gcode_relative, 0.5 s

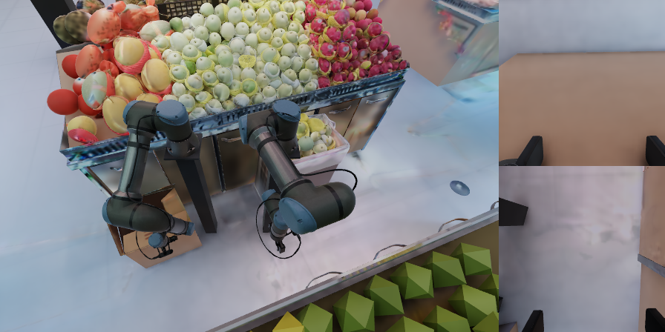R -338 -214 655, 0 -1 -100, -94 -33 0, 87. L -224 474 330, 26 11 -96, -38 92 1, 88. Camera -745 -70 1891, 59 -1 -80, -1 -100 0

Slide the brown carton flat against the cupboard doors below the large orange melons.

T1 G91 G1 X0.0 Y0.0 Z0.0 A0.0 B0.0 C0.0 S87.6
T2 G91 G1 X7.0 Y3.0 Z0.8
